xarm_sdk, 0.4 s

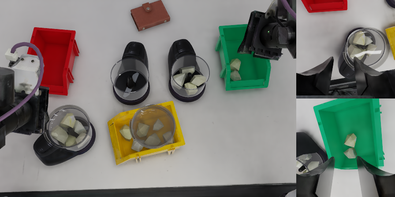R 423 -253 118, 51 16 -85, -12 -96 -25, 44. L 230 263 172, 57 -10 -81, -18 -98 0, 40. Camera -1 13 868, 36 0 -93, -1 -100 0
right.set_servo_cartesian([423.0, -253.1, 117.6, -163.7, -28.1, -14.7])
right.set_gripper_position(442)
left.set_servo_cartesian([230.5, 262.7, 171.6, -180.0, -35.5, -10.3])
left.set_gripper_position(397)

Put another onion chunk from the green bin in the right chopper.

right.set_servo_cartesian([438.6, -255.7, 112.2, -163.9, -29.9, -16.8])
right.set_gripper_position(434)
left.set_servo_cartesian([230.5, 262.5, 171.5, -180.1, -35.5, -10.3])
left.set_gripper_position(398)
